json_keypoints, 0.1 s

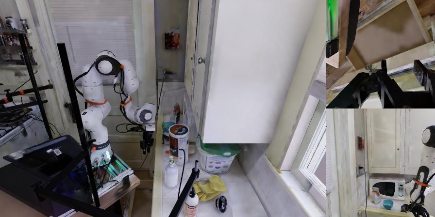R 238 -181 27, -32 -22 -92, 90 23 -36, 46. Camera -361 -999 892, 60 65 -46, 73 -68 0
{"arm": {"points": [275.7, -154.7, 137.9, 207.6, -188.2, 39.2, 267.4, -173.2, 15.0]}}

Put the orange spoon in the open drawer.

{"arm": {"points": [294.4, -177.8, 203.9, 256.9, -210.7, 90.0, 319.1, -191.5, 82.8]}}
